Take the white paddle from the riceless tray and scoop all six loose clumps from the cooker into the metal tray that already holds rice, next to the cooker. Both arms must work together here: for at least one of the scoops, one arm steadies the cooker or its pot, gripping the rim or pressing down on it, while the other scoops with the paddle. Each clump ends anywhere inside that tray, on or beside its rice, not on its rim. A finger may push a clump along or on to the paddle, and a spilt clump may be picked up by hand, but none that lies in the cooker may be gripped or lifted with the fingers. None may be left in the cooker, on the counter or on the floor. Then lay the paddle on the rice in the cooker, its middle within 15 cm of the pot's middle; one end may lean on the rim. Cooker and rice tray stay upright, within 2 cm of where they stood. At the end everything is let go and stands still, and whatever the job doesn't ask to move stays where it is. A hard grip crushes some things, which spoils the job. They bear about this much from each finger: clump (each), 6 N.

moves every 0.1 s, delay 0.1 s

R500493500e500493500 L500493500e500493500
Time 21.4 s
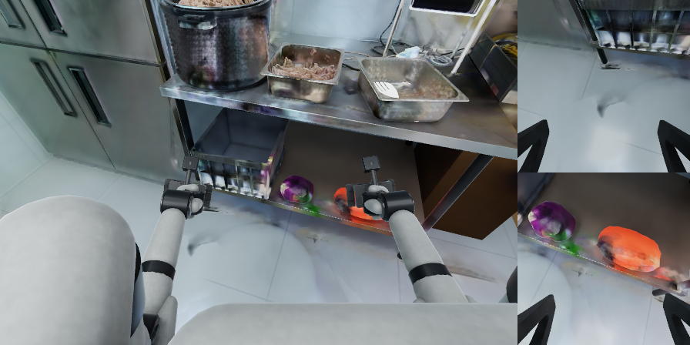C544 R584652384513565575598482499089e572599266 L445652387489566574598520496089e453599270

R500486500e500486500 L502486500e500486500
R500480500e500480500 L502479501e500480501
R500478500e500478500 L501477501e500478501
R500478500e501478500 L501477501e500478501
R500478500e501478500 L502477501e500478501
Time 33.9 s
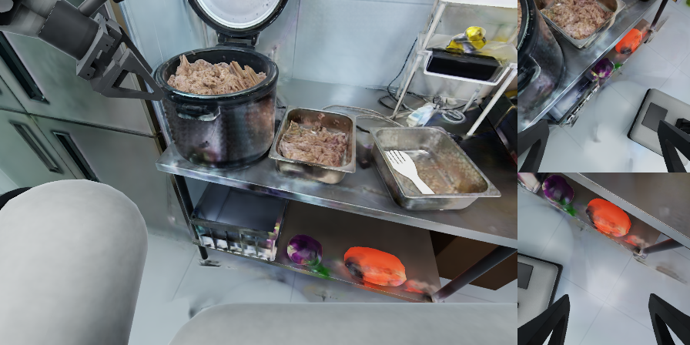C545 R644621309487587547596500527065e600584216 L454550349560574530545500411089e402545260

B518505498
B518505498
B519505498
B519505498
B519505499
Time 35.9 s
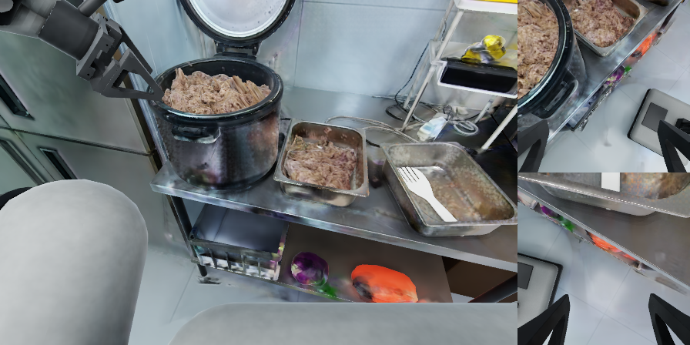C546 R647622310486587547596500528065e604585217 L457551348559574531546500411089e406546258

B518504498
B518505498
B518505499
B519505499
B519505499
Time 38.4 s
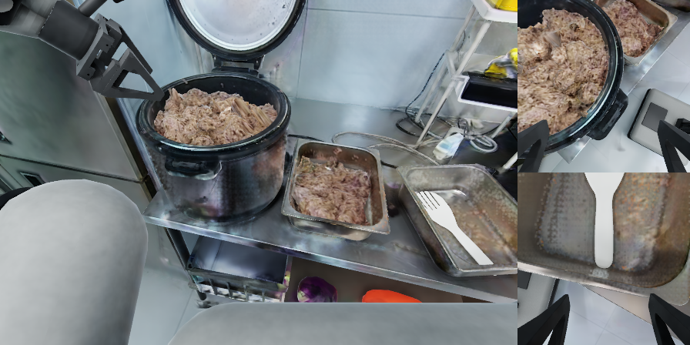C545 R649622313487587547596500527065e605585220 L459551352560574531545500411089e407546263

B519505499
B519505498
B519505498
B518505498
B518505499
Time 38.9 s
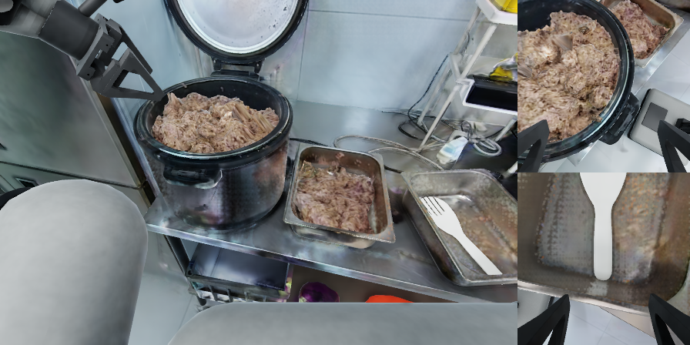C545 R653624309487587547596500527065e609587216 L463553348560574531545500411089e411548259

B518504499
B518504499
B519504498
B518505498
B518505499
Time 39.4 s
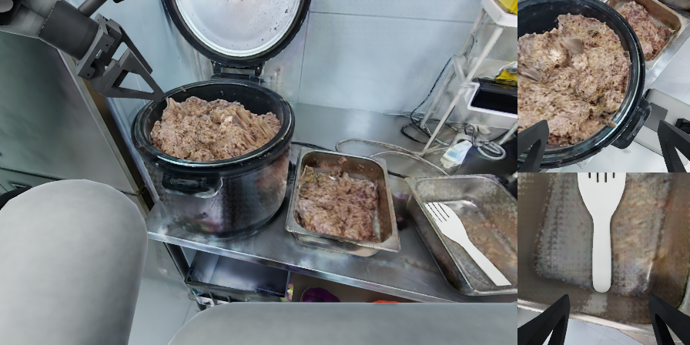C546 R648620313487587547596500527065e604582220 L458548352560574530545500411089e407544263

B518505499
B518505498
B519505498
B519505498
B519505499
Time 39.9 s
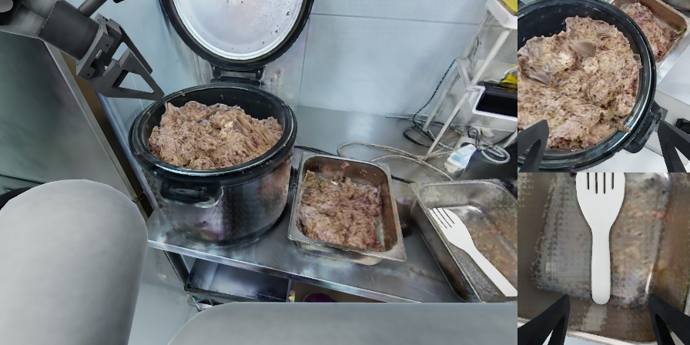C545 R649619309487587547596500527065e605581215 L458547347559574531546500411089e407543258

B514504499
B509502499
hold
hold
hold
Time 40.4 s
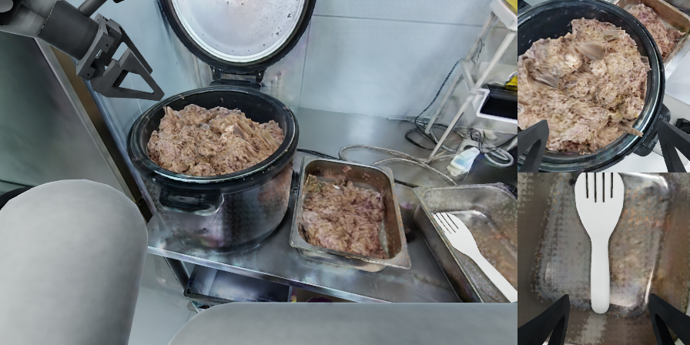C546 R651616307487587547596500527065e607578213 L461544346560574530545500411089e409539258

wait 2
R499505502 L501500505500501501500
R498511504 L503502509499502502500
R495524509501500500495 L506505519498505504500
R494534512502501501495e489518509 L507504527499507506500
R493539513503501501495e486521511 L506500531500507508500
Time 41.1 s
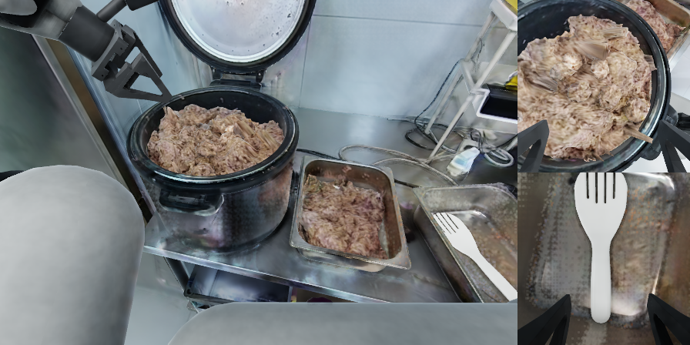C546 R649623309487587547596500527061e606580215 L463549351559577524540497408089e410533261

R494536514504502501500 L508493535502508509500
R496529512503502500500 L515492529501509506500
R497524509 L516493523501508504500
R500515507 L510496514500505502500
R500509505 L506498508500503501500
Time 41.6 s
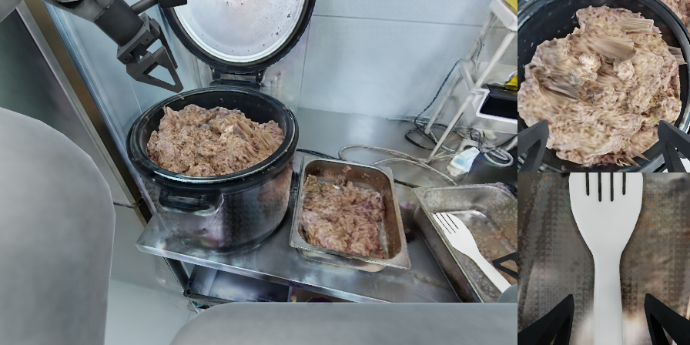C546 R646638314486585550597501526058e602587218 L465551364551584518532501405089e416527273

R502503502 L504500503e503492503
R502501500e495504502 L503500501e502492500
R502500500e495504501 L501498500
L500498500
hold
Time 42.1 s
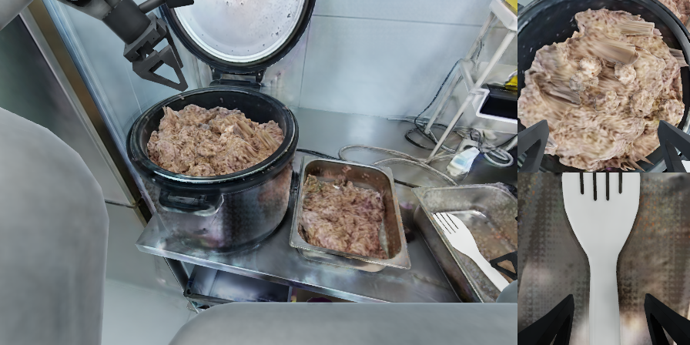C546 R647641315488585551597499525058e601588220 L467551366551584516529501404089e418526275

hold
hold
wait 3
R500509499501500500500
R499516499
R500516498
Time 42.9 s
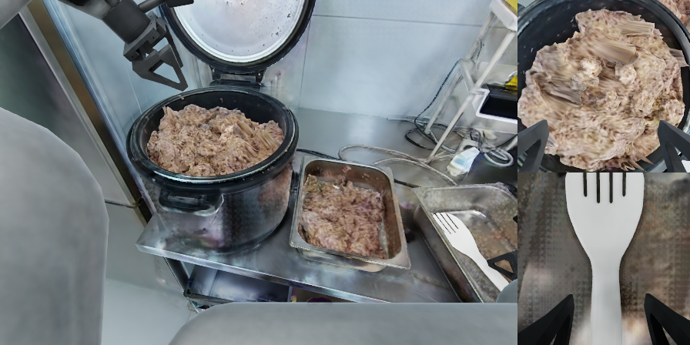C546 R646643316486585551596500526058e600589220 L467551366551584516529501404089e418526275

R502511499
R503508501
R501507501
R502506500
R502506500
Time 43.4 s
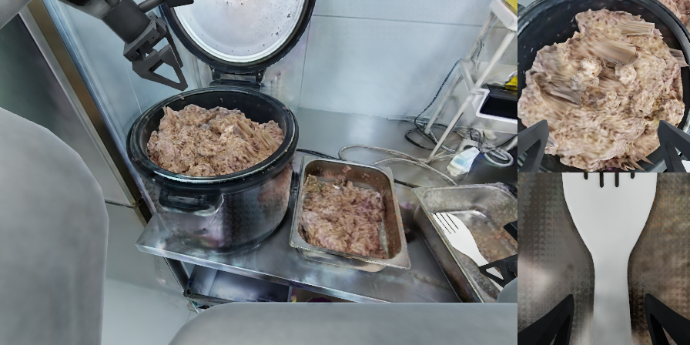C546 R645649315485585551597501526058e599590221 L467551366551584516529501404089e418526275

R502506500
R502506500
R503504500
R503501501500500499460
R503499500500500499460
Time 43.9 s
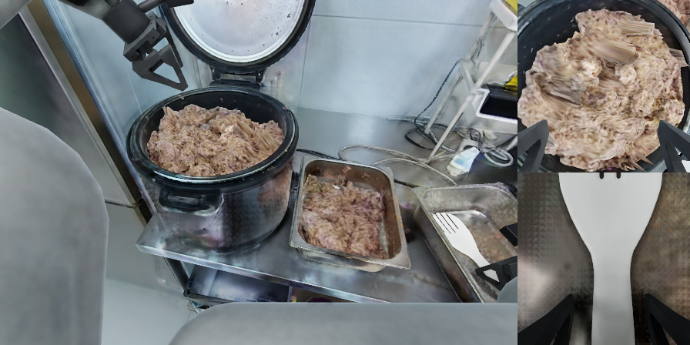C546 R645652315486585551597501526051e599591221 L467551366551584516529501404089e418526275

R501499500500500499460
R501499500500500499469
R501499500500500500469
R501499500500500500469
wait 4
R501491500 L498501497500499499494
R501483501 L495504494500497499494
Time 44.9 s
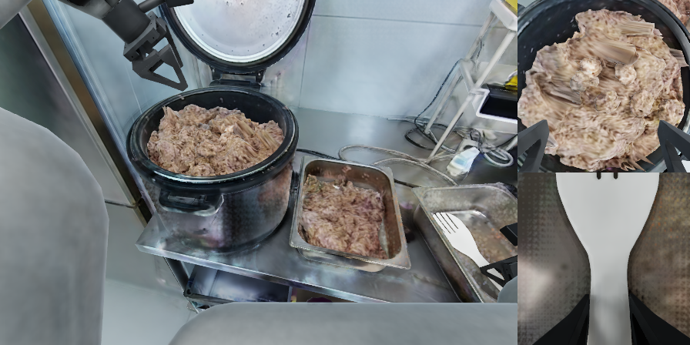C546 R645652315486585551597500526032e599591221 L467551366551584517529501404088e417525274

R500462504 L490512488501494498480
R496444509 L487518482501492496483
R491438514500497499490 L482524479500490497474
R484444515499496499490 L481528478500490497484
R472452520498494500490 L482526478500491497475
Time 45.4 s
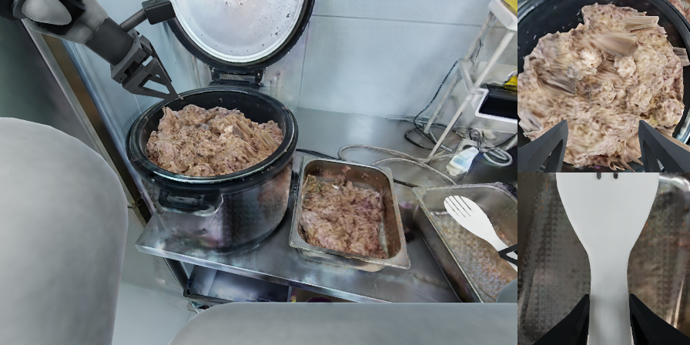C546 R646634317487585551597499525032e602588221 L462555361554580525540502408057e412525265

R465456524498492499490 L479527477499490498485
R458461530498490499490 L479526477499490499475
R454466531498490499490 L479524477500490499485e516458477
R451470530497489499490 L484519481501492498483
R452468530498489498490 L489514484502494498493
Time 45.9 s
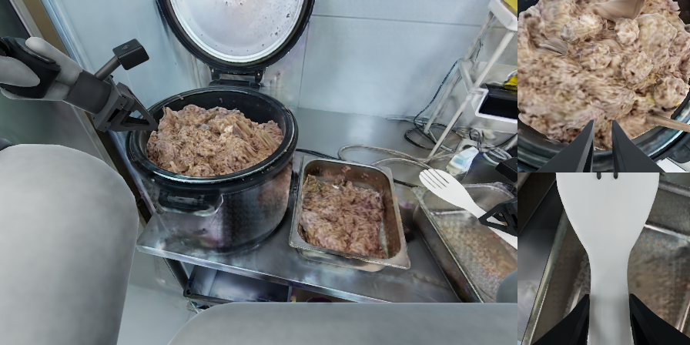C546 R628615330482588544593500537032e611580229 L452569350554576537556501417012e416501249

R454466530498489498490 L491515486502496499491
R455465530498489498490 L492521485
R458461529498487497490 L495521488
R459458528499486496490 L496520490
R462455525499484496490 L499512494
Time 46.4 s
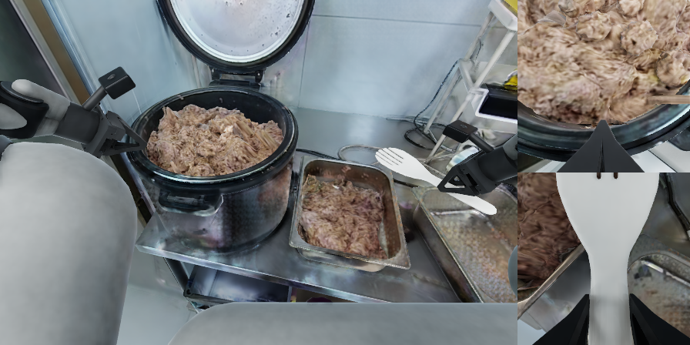C546 R605602343476591534583502555032e619567246 L447576344553574542560502420000e418497245

R463454522499482496490 L500505496
R471453518500481496490 L501501498
R476454515500480497490e504443521 L501501498
R480458511499480497490e501447516 L501502498
R483458509500481497490 L501502498
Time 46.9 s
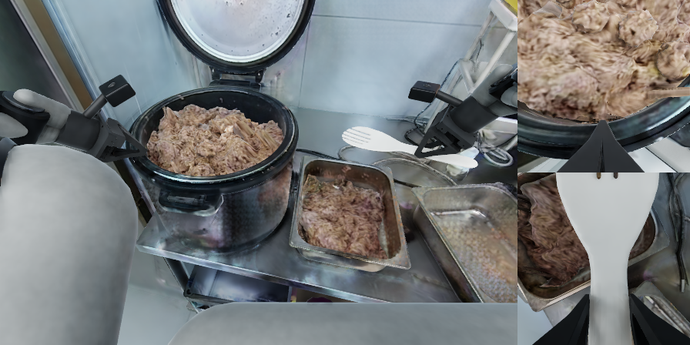C546 R588585351471593521561501579032e623544261 L447578343553574541560502420000e418497245

R483456510501481496490
R480459510500481496490 Le497504498
R470460512499482495490 Le497504498
R464459515499483494490e479472529 L502497502
R454462519499485492490e471470536 L498497502
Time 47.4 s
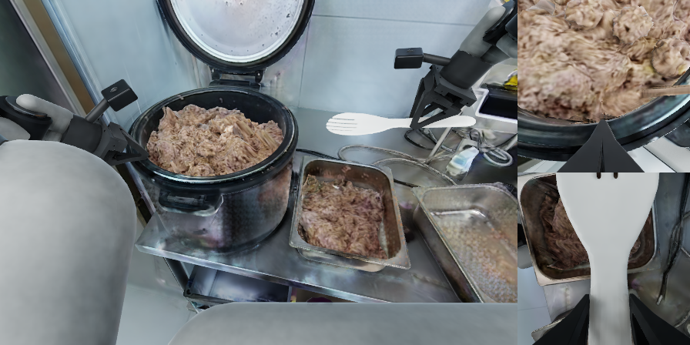C546 R579570356474596507533502594032e618530270 L448579342554574541559501420000e418498245

R450461523500489490490 L498499500
R443465524500491489490
R441471522500493489490
R443478521501494489490
R444485520501494490490e444472526
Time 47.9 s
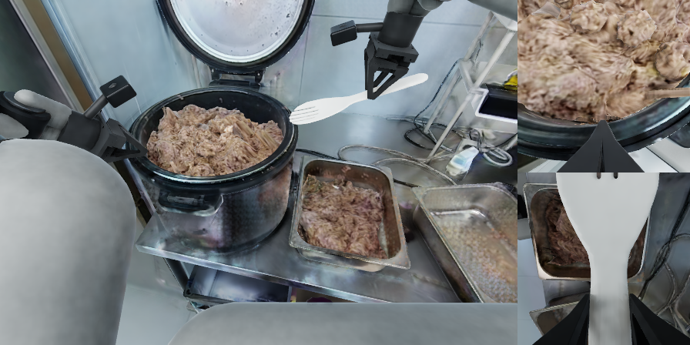C546 R557559366492600500518502598032e599515288 L447579343553574541560502420000e418498245

R448501515502495493490
R451516512503496496490
R462521509503497497490
R472522507502498498490e476500509
R482514504e482493503
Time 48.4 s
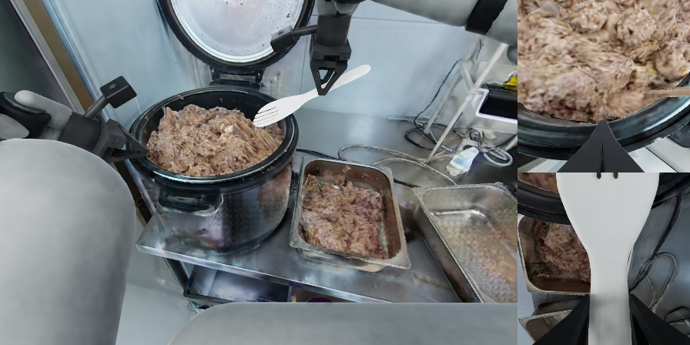C546 R536564373502600503512496599032e580512298 L447579343553574541560502420000e418498245

R487504502
R490495502
R494496501
R496497500
R497497500
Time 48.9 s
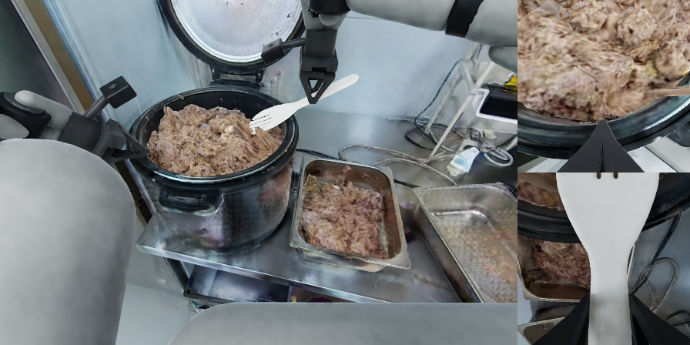C546 R533567374503600503512496599032e576511299 L447579343553574541560502420000e418498245

R497497500
R497497500
R497497500
R497497500
R498497500
R499498500
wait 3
R498505501501499499490 L499503500499499499500
R496510502 L499507499
R495513501501500499490 L499509498
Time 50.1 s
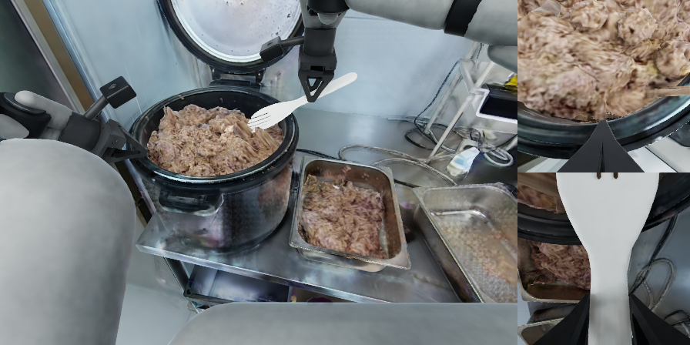C546 R532567375503600505512495599032e575511299 L447579343553574541560502420000e418498245

R496514501 L500509498499500499500
R500511501e495496500 L499505500
R500509500e495493499 L500503501
R497507501500501502490 L500502501
R492508503502500504490
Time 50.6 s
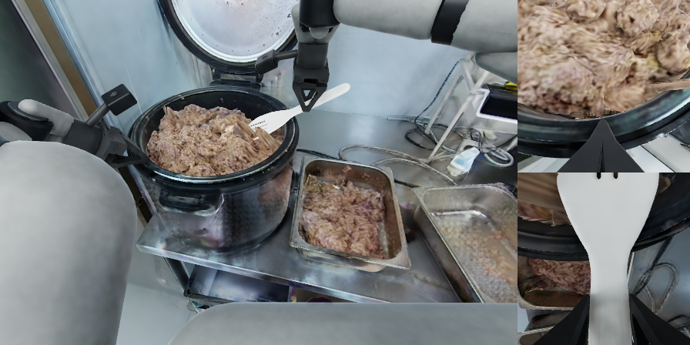C546 R530573375503600506512494599032e573512300 L447582342554574540560499420000e417500246

R489510502500500504490 L499502500
R488513499499500503490 L499502500
R486508501499500503490 L499502500
R487506502500500503490 L499502500
R489508501500500504490 L499502500
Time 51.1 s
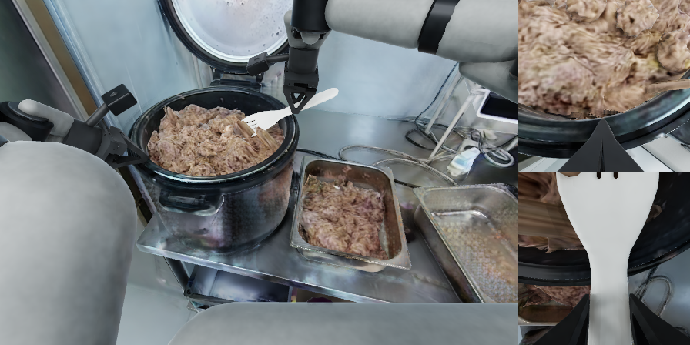C546 R524575377498600508511492599032e572515301 L447582342554574540560499420000e417500246

R490510501500500506490
R489511500499501507490
R487510499500500506490e501507502
R490505498500499504490
R494502497
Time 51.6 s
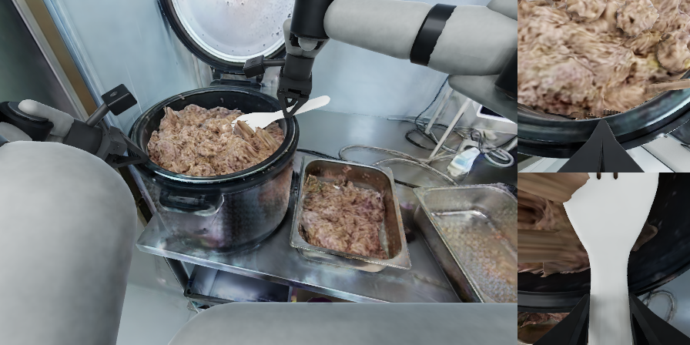C546 R520579378490599510514492599032e572519302 L447582342554574540560499420000e417500246

R498499497498499502490
R500497498498500503490
R505497499498500506490
R509497500498500510490
R514498498497501513490
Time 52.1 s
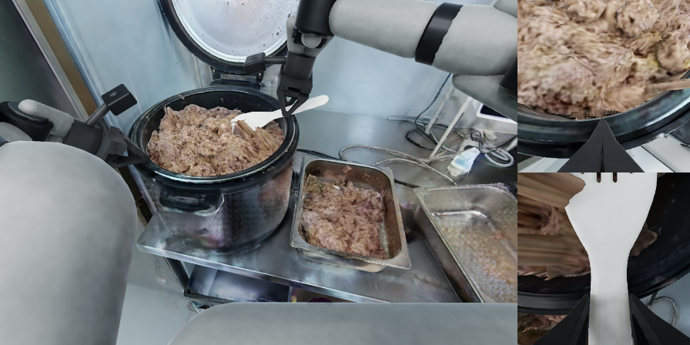C546 R520578378483598509514494599032e574519302 L447582342554574540560499420000e417500246

R518500497497502514490 Le498505498
R517497497498502511490 Le498505498
R513494498499501507490
R506491498500500504490
R503491498500499504490
